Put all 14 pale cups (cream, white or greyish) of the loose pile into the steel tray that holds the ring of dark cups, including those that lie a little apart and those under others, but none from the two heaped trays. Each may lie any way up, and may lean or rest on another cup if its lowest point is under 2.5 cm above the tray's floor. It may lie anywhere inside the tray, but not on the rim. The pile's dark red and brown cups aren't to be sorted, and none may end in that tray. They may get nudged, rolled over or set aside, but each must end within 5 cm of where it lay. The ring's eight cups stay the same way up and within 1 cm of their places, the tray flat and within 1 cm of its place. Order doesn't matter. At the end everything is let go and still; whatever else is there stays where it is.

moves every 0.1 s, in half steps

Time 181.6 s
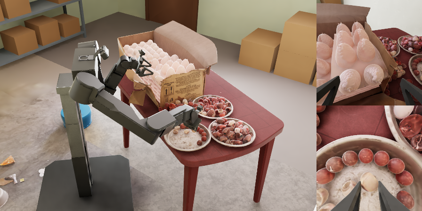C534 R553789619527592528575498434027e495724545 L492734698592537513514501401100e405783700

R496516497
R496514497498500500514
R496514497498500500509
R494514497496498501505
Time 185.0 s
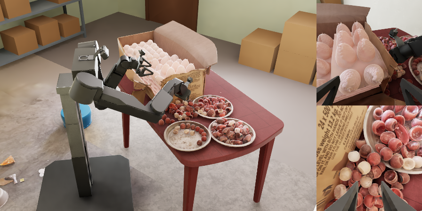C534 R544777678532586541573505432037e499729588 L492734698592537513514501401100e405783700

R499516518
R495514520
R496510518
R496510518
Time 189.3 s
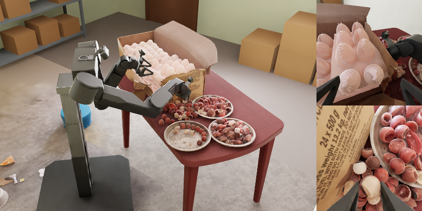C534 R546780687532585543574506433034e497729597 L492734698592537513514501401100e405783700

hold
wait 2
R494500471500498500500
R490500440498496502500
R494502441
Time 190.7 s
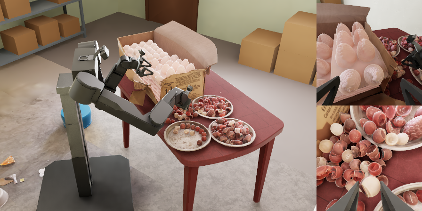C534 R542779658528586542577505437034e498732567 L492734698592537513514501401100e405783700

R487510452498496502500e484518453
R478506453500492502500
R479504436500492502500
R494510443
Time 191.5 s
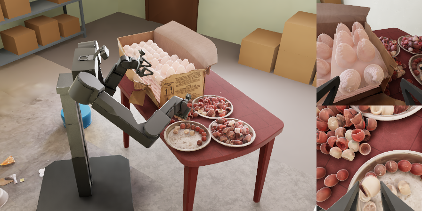C534 R539780634525588541580505441034e492732545 L492734698592537513514501401100e405783700

R489510450498498502500
R481510449500492502500
R479512434499494504500e468508443
R492514440e472510458
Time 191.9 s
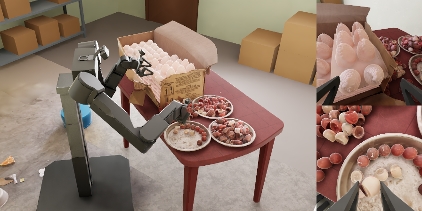C534 R537781623522589541582506443034e488731536 L492734698592537513514501401100e405783700

R493526465498500502500
R488532482498492500500
R487540478
R491542466
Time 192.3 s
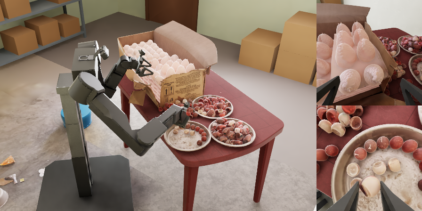C534 R535784619522588542584505446034e485732532 L492734698592537513514501401100e405783700

R494536471
R494534485
R495534493
R495536495
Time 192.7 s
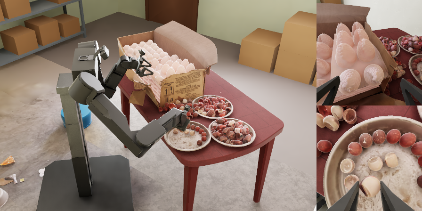C534 R536786616522588542583505445034e484733531 L492734698592537513514501401100e405783700

R492538497495498503500
R492536499
R490536501
R490532503
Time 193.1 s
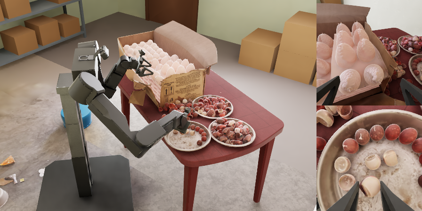C534 R537789615522588541583505444034e483733531 L492734698592537513514501401100e405783700

R488528502
R490522503
R489520505497498504514
R489520505497498504508
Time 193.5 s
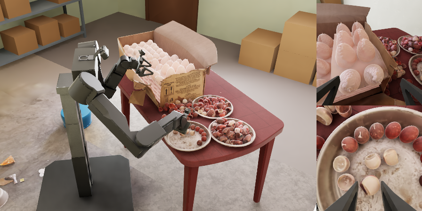C534 R536791615522589541583505444040e483734531 L492734698592537513514501401100e405783700

R491520505498498502505
R491516507
R493508509
R497502508
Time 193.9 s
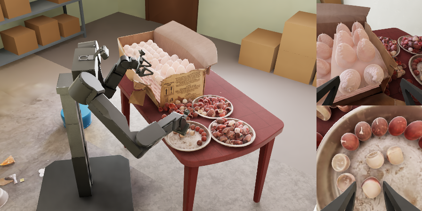C534 R535793615521589540583505445043e483734531 L492734698592537513514501401100e405783700

hold
hold
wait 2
R505474507
R510450514
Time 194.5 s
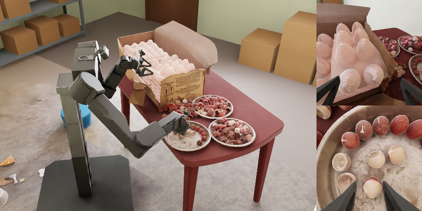C534 R535793615520590539583505445043e484734532 L492734698592537513514501401100e405783700

R514430544506496499500
R514420575512490498500
R508440590516488498495
R508462584514490498495
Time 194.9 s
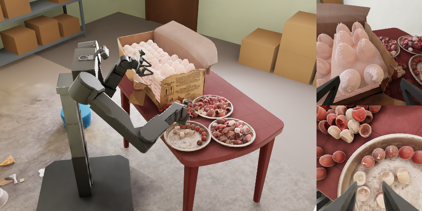C534 R535783628516588545587509451039e488732539 L492734698592537513514501401100e405783700

R510478572512492502495
R514480546508496501500e511510534
R516478547508496499500e509510536
R514480559512496500500
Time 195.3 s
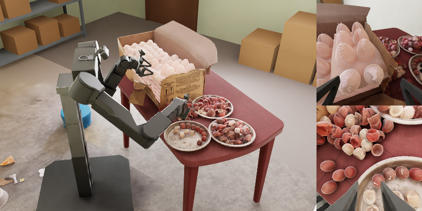C534 R536781640513585551589512457036e491734547 L492734698592537513514501401100e405783700

R508486574514494504500
R507484551510496501500
R512480546508496501500
R515478555510494499500
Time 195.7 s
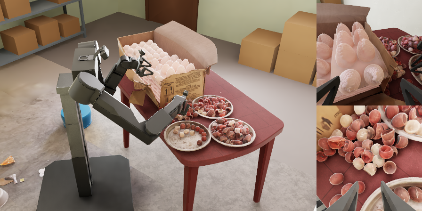C534 R535781651508582556591516463036e493736556 L492734698592537513514501401100e405783700

R514478575512494502500
R504482555510494501500
R511482548508496501500
R515482553510494501500
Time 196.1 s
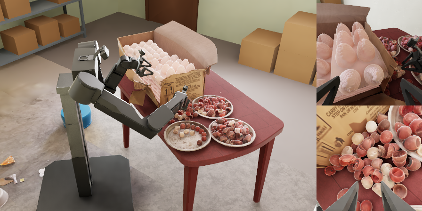C534 R535779663504579562593519469036e496735565 L492734698592537513514501401100e405783700

R519478569512494502500
R508478556508496501500e505498551
R511490550506496501500e503498551
R515494549510496501500
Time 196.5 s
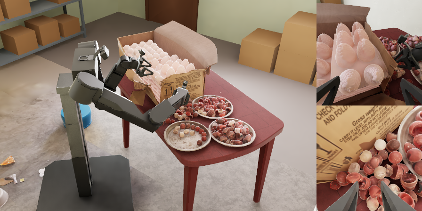C534 R535778675499575566595522477036e497734576 L492734698592537513514501401100e405783700

R515500553508498503500
R514490546508496501500
R517490525
R516502512
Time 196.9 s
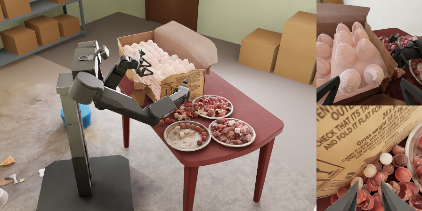C534 R535778684496572570595524480036e497733585 L492734698592537513514501401100e405783700

R511510510
R504510513
R500508512502498500500
R503508508
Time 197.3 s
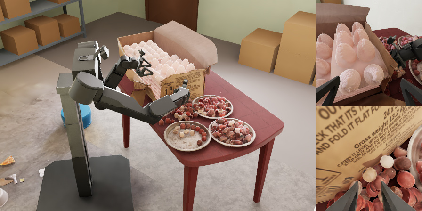C534 R535781686496571571595525481036e497733588 L492734698592537513514501401100e405783700

R505510507
R505508507
R503506510
R503502505
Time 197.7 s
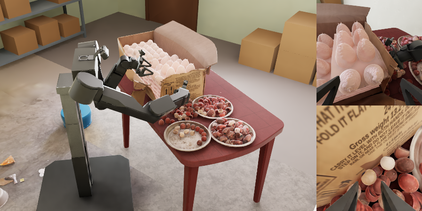C534 R535783688496571570595525481036e497733591 L492734698592537513514501401100e405783700

R504498501
R506494499
R504496499
R504494499
R504494499
R504494499
R504496499
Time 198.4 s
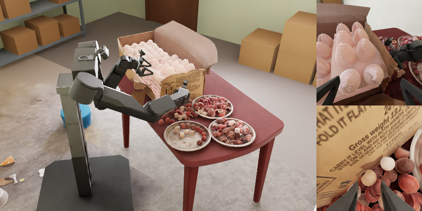C534 R535783688496571570595525481036e497733591 L492734698592537513514501401100e405783700

R504498499
hold
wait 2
R497512504
R495522507
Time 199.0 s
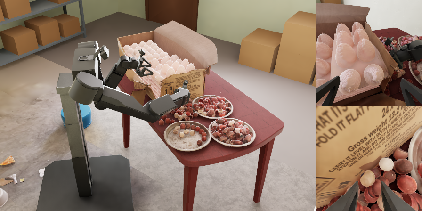C534 R536783688496571571595524480036e497732591 L492734698592537513514501401100e405783700

R490528511
R486526516
R484522514
R486524510
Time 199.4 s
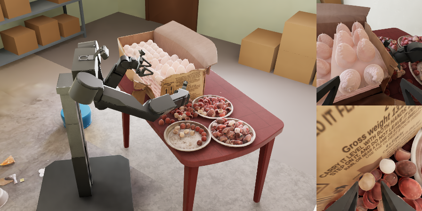C534 R536785690497571571595523480036e496732594 L492734698592537513514501401100e405783700

R487526508
R486528510
R484524510
R487518508
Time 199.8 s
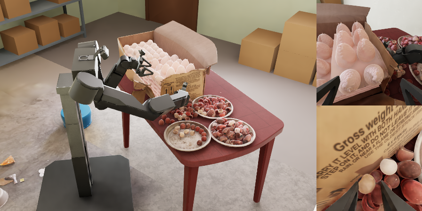C534 R536788691497571571595523480036e496733596 L492734698592537513514501401100e405783700

R487514504
R489512505
R489512505
R489512505
